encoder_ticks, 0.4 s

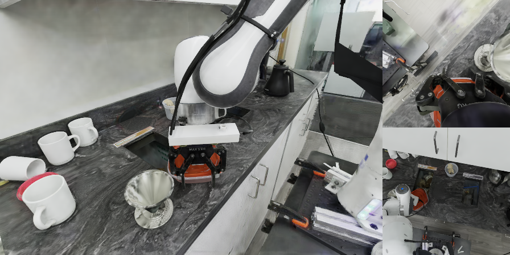R joints 17 6 19 -140 21 142 64, 355 316 35, -18 20 -96, 72 69 1, 72. Camera 134 575 402, 59 -64 -50, -75 -66 -4
2247,2119,2263,453,2289,3666,2775,72

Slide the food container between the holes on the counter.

2195,2142,2213,493,2247,3624,2705,72
